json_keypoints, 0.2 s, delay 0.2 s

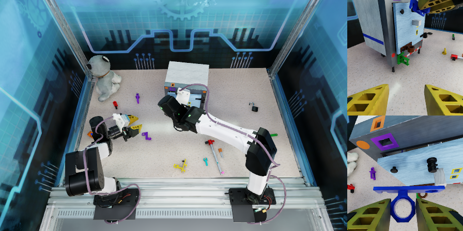R 359 43 217, 78 14 -61, -10 -93 -34, 24. L 308 212 149, 51 -85 -14, -85 -52 1, 38. Camera -151 34 984, 51 1 -86, 0 -100 -1
{"right": {"points": [265.5, 26.2, 290.1, 361.6, 63.2, 224.7, 357.2, 22.3, 209.8]}, "left": {"points": [245.8, 313.8, 166.4, 282.7, 197.3, 149.2, 332.4, 227.6, 148.9]}}

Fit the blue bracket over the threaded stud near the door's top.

{"right": {"points": [266.0, 24.2, 291.6, 361.1, 49.0, 222.0, 359.0, 30.3, 215.3]}, "left": {"points": [245.7, 313.8, 166.5, 282.6, 197.2, 149.3, 332.2, 227.5, 149.0]}}
